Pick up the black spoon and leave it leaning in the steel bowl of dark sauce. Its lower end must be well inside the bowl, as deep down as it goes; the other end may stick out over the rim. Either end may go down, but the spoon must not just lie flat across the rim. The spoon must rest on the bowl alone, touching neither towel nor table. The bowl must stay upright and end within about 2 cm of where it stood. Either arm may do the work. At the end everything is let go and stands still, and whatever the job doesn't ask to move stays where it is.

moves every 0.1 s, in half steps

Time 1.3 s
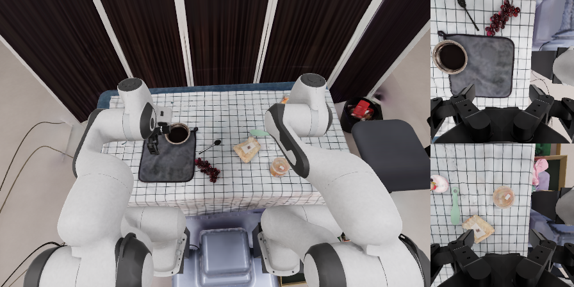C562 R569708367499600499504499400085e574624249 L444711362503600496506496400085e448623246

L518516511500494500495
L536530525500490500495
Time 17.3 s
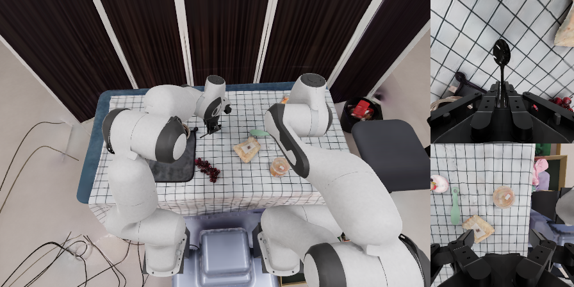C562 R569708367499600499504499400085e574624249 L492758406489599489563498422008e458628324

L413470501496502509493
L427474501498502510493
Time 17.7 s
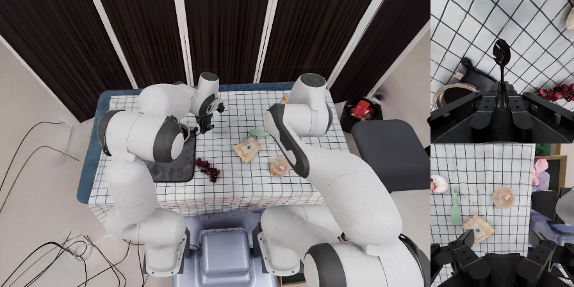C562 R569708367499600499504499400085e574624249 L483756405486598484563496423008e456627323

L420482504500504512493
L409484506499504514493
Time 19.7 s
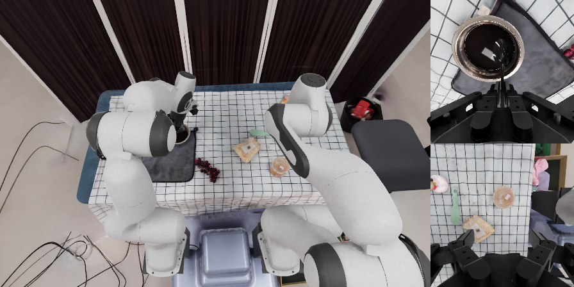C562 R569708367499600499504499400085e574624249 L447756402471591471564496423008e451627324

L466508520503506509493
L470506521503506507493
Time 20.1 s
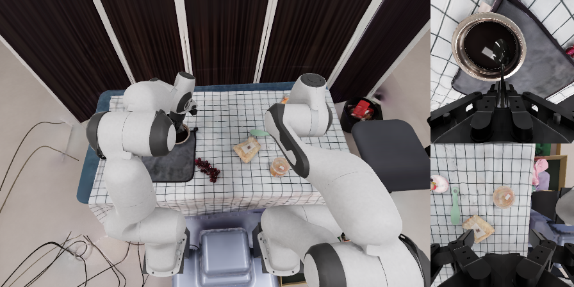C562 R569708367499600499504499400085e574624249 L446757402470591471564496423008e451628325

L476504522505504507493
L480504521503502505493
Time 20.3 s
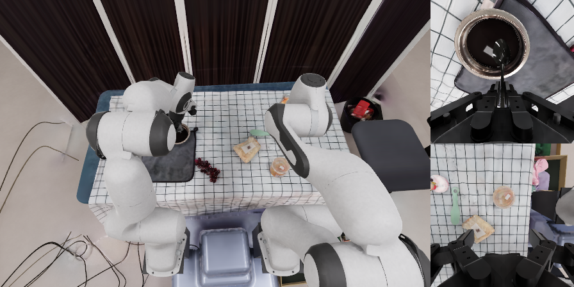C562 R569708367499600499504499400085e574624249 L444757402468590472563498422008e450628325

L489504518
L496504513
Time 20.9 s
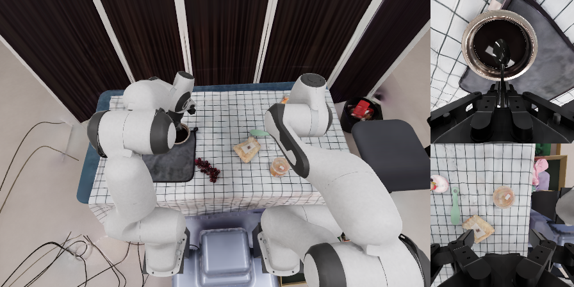C562 R569708367499600499504499400085e574624249 L443758405467591473562499422008e450629326

L503498496
L503498496
L503498496
L503498496
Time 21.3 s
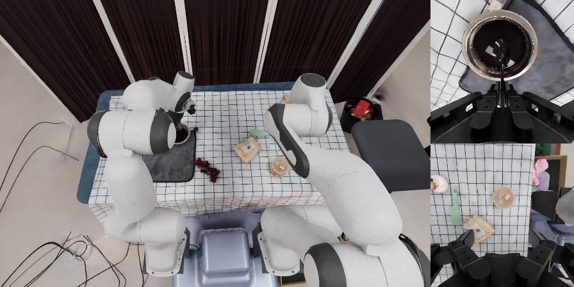C562 R569708367499600499504499400085e574624249 L443758405467591473563499422008e450629326

L503498496
L503498496
L503498496
L503498496
L501498496
L501498496
L500498498
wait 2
L500506500
L497514504
L497526506
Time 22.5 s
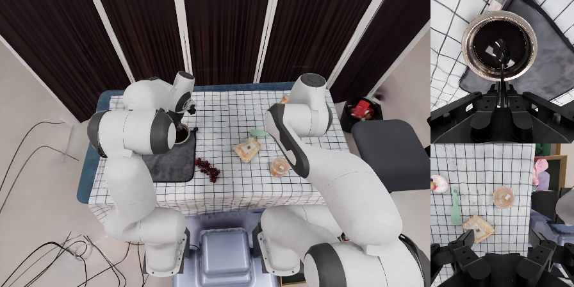C562 R569708367499600499504499400085e574624249 L443758405467591473563499422008e450629326

L497538506
L497536506
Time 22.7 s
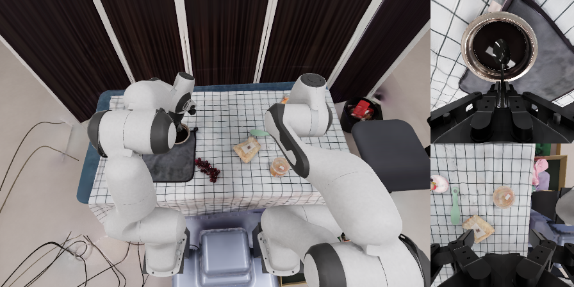C562 R569708367499600499504499400085e574624249 L443759405468591473563499422008e450629327

L497542506
L495542507
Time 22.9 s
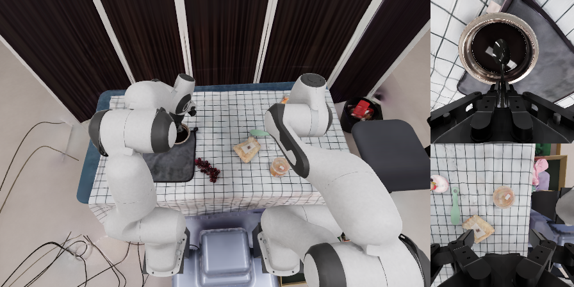C562 R569708367499600499504499400085e574624249 L444761404468591473563499422008e450630328

L495540507
L495532507
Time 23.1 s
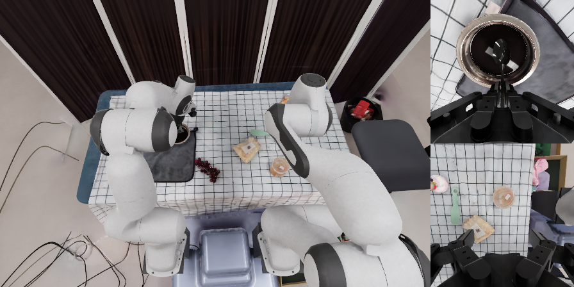C562 R569708367499600499504499400085e574624249 L444763404468591473563499422008e450631329

L494530509
L492528509
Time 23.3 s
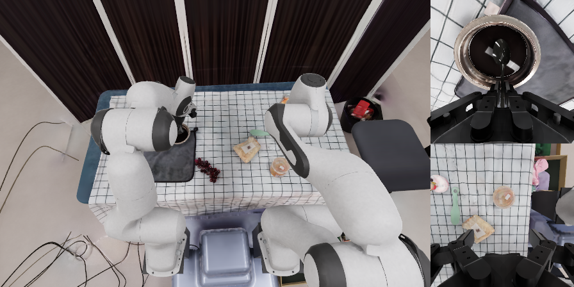C562 R569708367499600499504499400085e574624249 L444764404468591473563499422008e450631330

L492528509
L492528509
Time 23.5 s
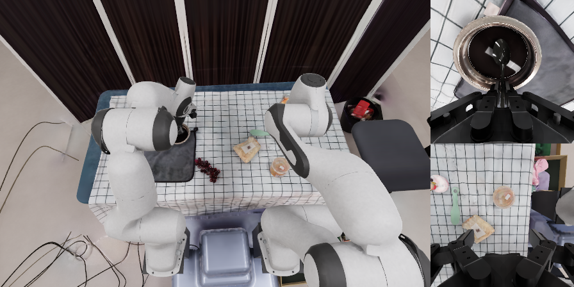C562 R569708367499600499504499400085e574624249 L444766404468591473562499422008e450631330

L492528509
L492524509
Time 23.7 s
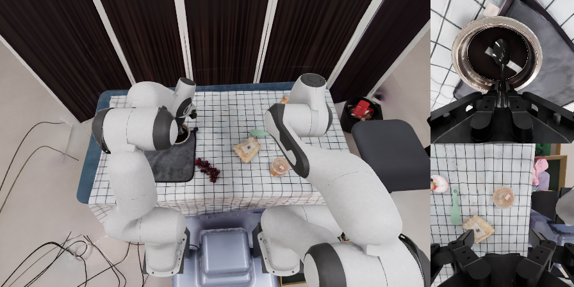C562 R569708367499600499504499400085e574624249 L444766404468591473562499422008e450632331

L492518509
L492514509
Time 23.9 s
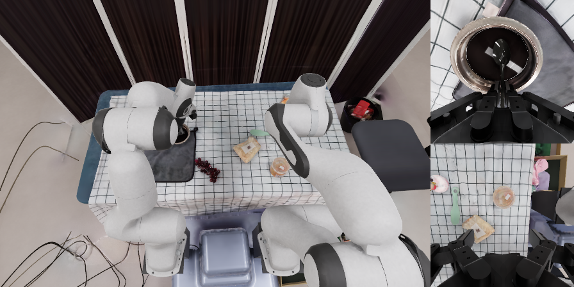C562 R569708367499600499504499400085e574624249 L444767404468591473563499422008e450632331

L492512511
L492512509
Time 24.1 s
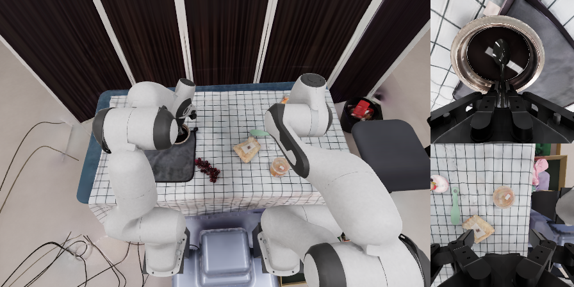C562 R569708367499600499504499400085e574624249 L443768404468591473563499422008e450632332

L496510509
L499506508
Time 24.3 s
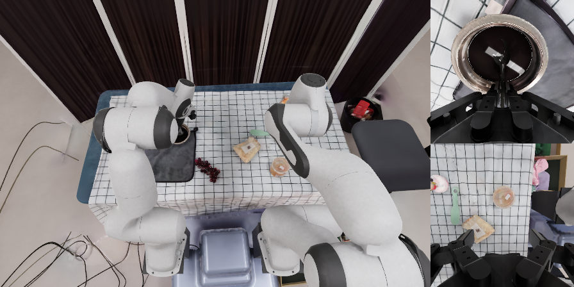C562 R569708367499600499504499400085e574624249 L443769405468591473563499422008e450633332

L501502506
L501498504
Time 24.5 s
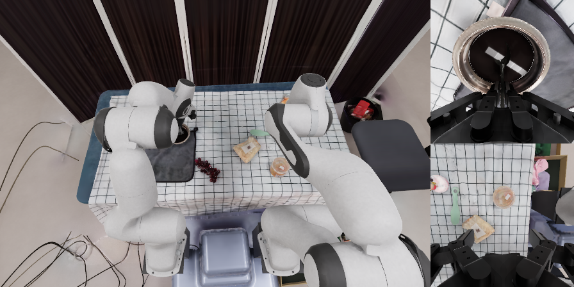C562 R569708367499600499504499400085e574624249 L443769405468591473563499422008e450634333

hold
L500496498
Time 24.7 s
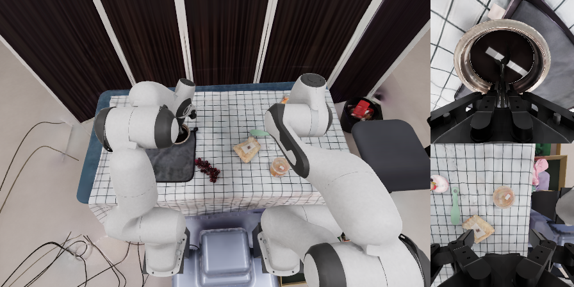C562 R569708367499600499504499400085e574624249 L443769406467591473563499422008e451634333

L499496496
L499496496
L499496496
L499496496
L499496496
L501498496
L501498496
hold
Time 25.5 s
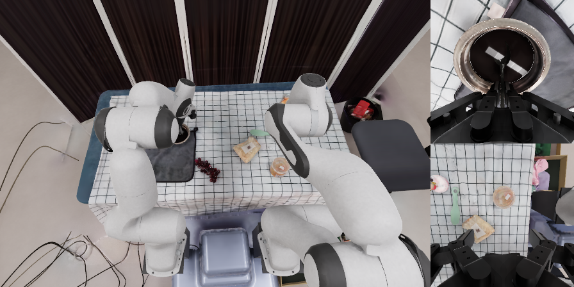C562 R569708367499600499504499400085e574624249 L443769406467590473563499422008e451634333

hold
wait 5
L500496498500500500514
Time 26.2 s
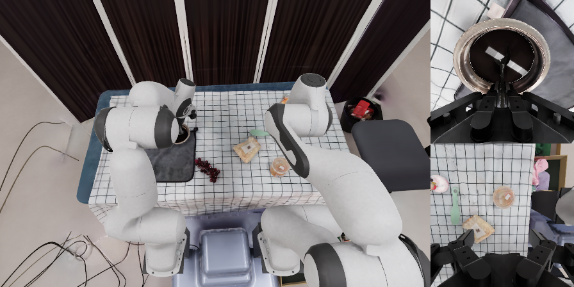C562 R569708367499600499504499400085e574624249 L443769406467590473563499422008e451634333

L500496498500500500514
L500496498500500500514
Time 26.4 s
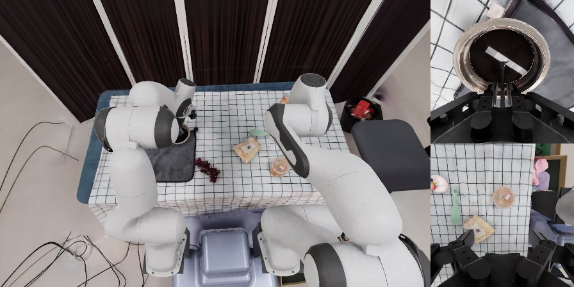C562 R569708367499600499504499400085e574624249 L443769406467590473563499422019e451634333

L500496500502500500505
L502484500
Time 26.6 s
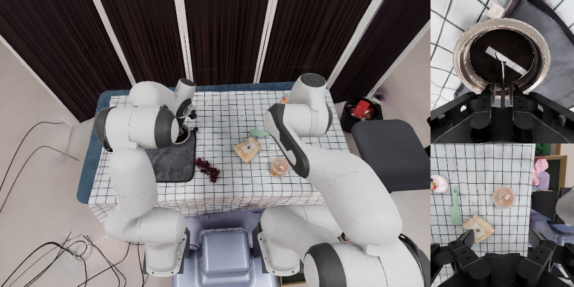C562 R569708367499600499504499400085e574624249 L443769406467590473563499422022e451634333

L504474503
L508454503
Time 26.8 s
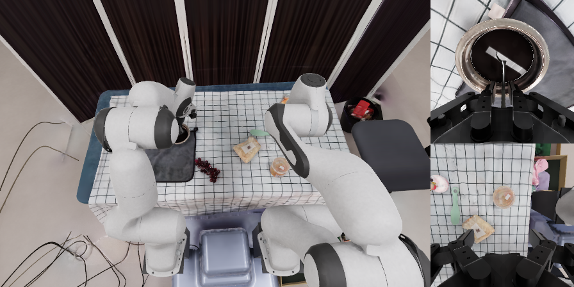C562 R569708367499600499504499400085e574624249 L443767406467590473563500422022e451633332

L511438506
L516416511500500498538
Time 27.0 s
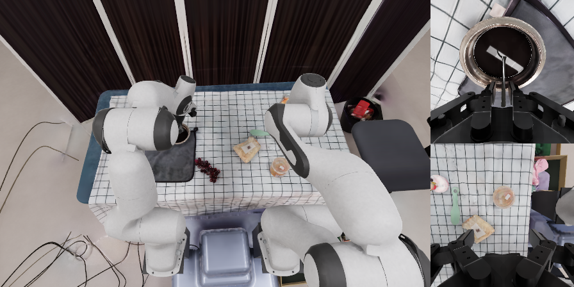C562 R569708367499600499504499400085e574624249 L443763406466590473563501422022e451631330

L522398514498500498538
L525392517499500496540
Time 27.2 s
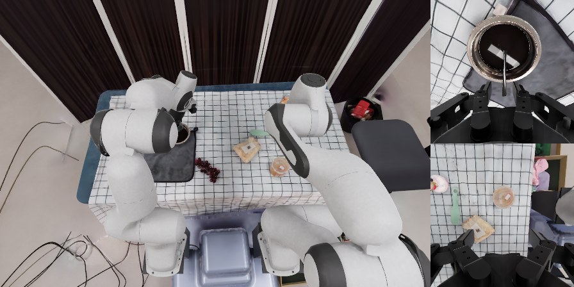C562 R569708367499600499504499400085e574624249 L444755407464590474563502422041e451629327

L529394517499500494540
L528420513497500491537
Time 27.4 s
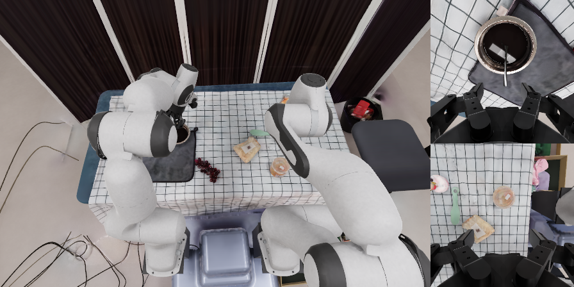C562 R569708367499600499504499400085e574624249 L445747408464590474562503422066e451627324

L525446509497500491525
L519478506496500491512
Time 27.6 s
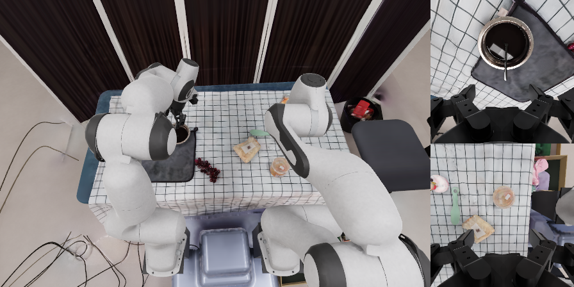C562 R569708367499600499504499400085e574624249 L446742409463590475562504422084e452626322

L516498503496500491500
L516508503496500491500
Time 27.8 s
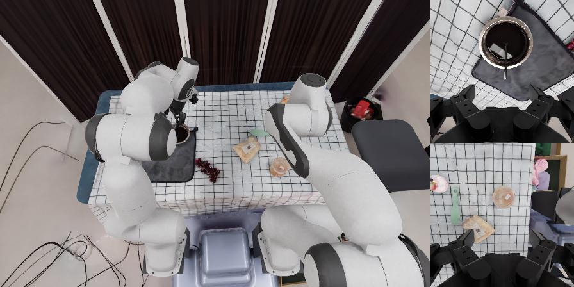C562 R569708367499600499504499400085e574624249 L446741409463590475562504422085e452626321

L516510503496500491500
L516510503496500491500
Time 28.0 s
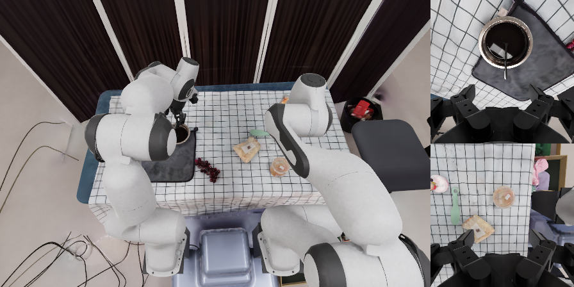C562 R569708367499600499504499400085e574624249 L446741409464590475562503422085e452626321

L516510503496500491500
L511508504497500493500
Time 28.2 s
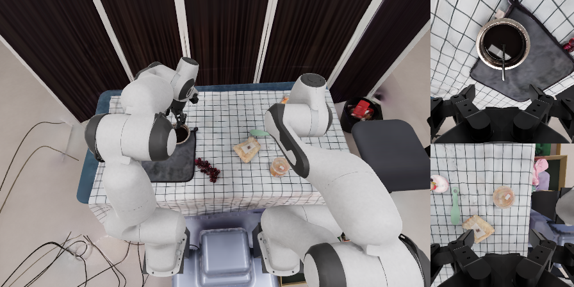C562 R569708367499600499504499400085e574624249 L447741409465590474562501422085e452626321

L507508505
L503506507
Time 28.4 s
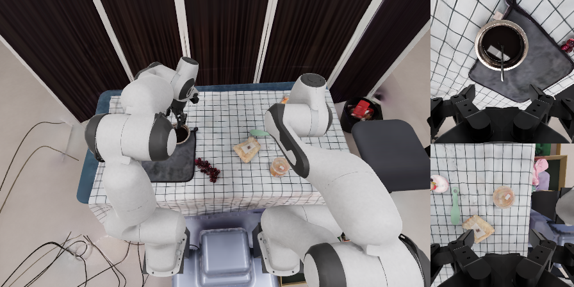C562 R569708367499600499504499400085e574624249 L448741409466590474562500422085e452626321

L501506506
L499506506
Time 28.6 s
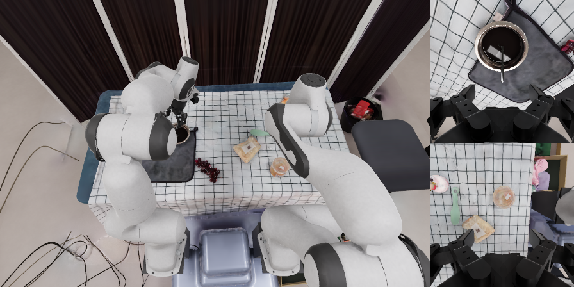C562 R569708367499600499504499400085e574624249 L448742409467591474562500422085e452626322

L497504504
hold
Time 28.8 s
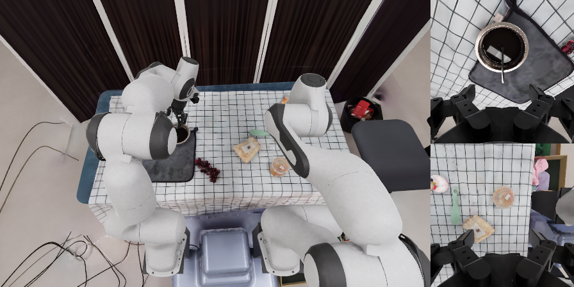C562 R569708367499600499504499400085e574624249 L448742409467590473562500422085e452626322

hold
hold
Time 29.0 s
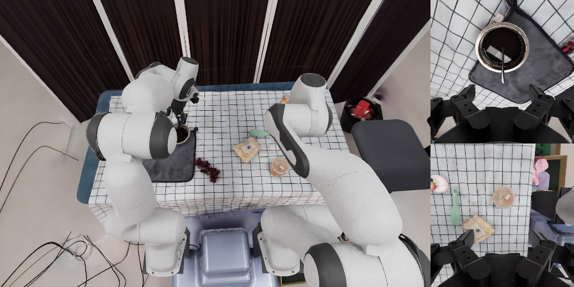C562 R569708367499600499504499400085e574624249 L448742410467590473562500422085e452626323

hold
hold
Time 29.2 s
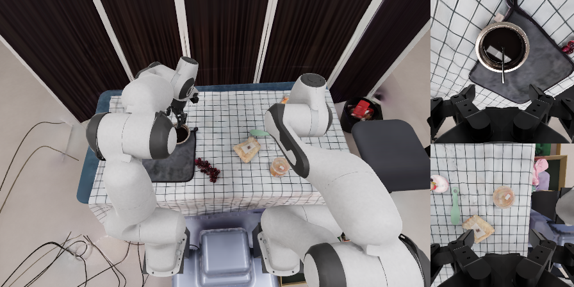C562 R569708367499600499504499400085e574624249 L447742410467590473562500422085e451626323

hold
hold
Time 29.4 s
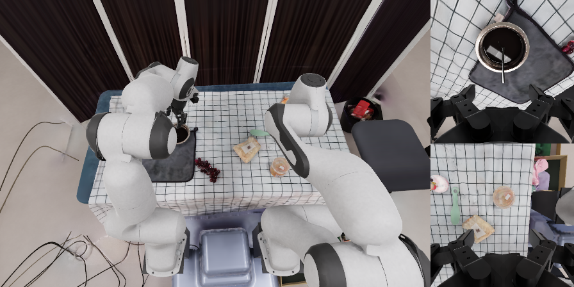C562 R569708367499600499504499400085e574624249 L448742410467590473562500422085e451626323

hold
hold
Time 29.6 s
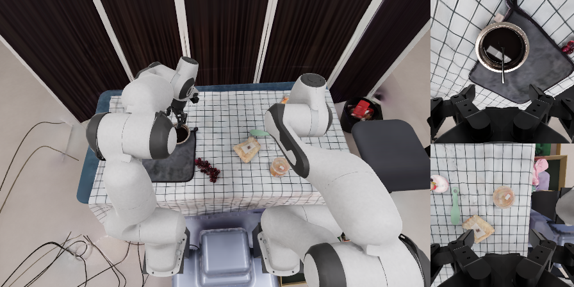C562 R569708367499600499504499400085e574624249 L448742410467590473562500422085e451626323

hold
hold
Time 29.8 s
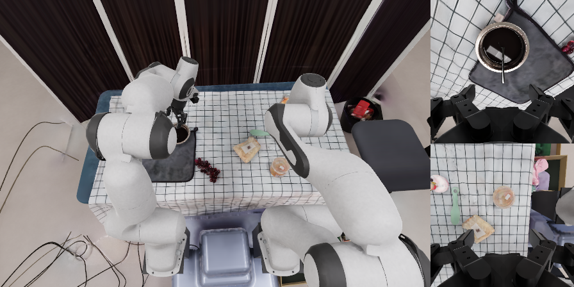C562 R569708367499600499504499400085e574624249 L448742410467590473562500422085e451626323

hold
hold
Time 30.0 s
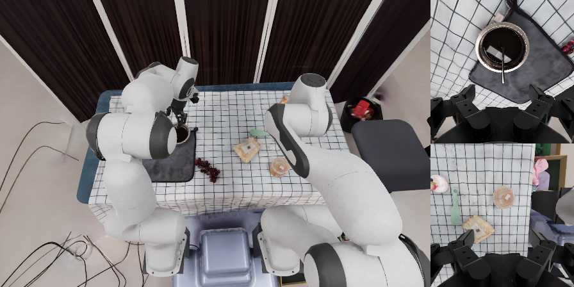C562 R569708367499600499504499400085e574624249 L448742410467590473562500422085e451626323

hold
hold
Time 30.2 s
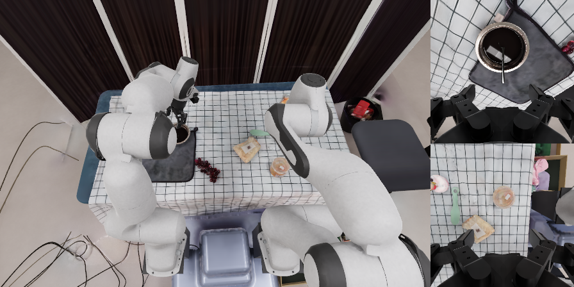C562 R569708367499600499504499400085e574624249 L448742410467590473562500422085e451626323

done
